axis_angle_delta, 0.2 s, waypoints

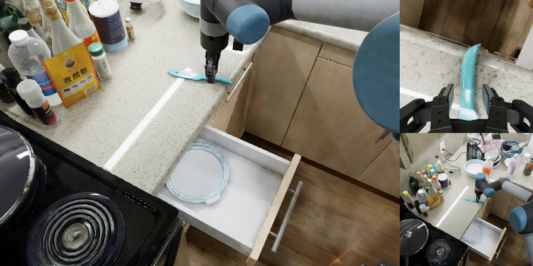R 790 41 29, 0 0 -100, -70 72 0, 38. Camera 277 438 651, 47 -32 -82, -57 -82 0

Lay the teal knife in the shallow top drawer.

position: 0.1 -0.1 -0.3; rotation: -0.06 -0.95 0.32 0.1; gripper: 3.9
